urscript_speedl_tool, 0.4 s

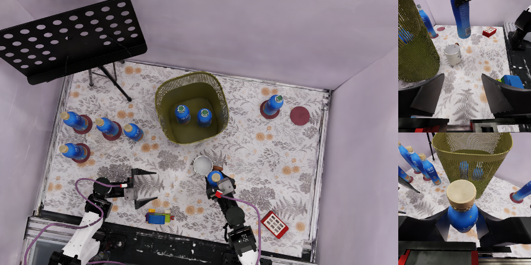R 52 1286 23, -41 23 88, 91 1 42, 52. L -172 1375 -12, 99 10 8, 8 8 -99, 87. Camera 1547, 0 99 14, 100 0 0

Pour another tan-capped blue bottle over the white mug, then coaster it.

speedl(in_tool([-0.050, -0.202, -0.020, 0.39, 0.16, -0.11]), a=5) # right
rq_move(219) # right
speedl(in_tool([-0.020, 0.036, 0.146, -0.50, 0.04, -0.09]), a=5) # left
rq_move(0) # left
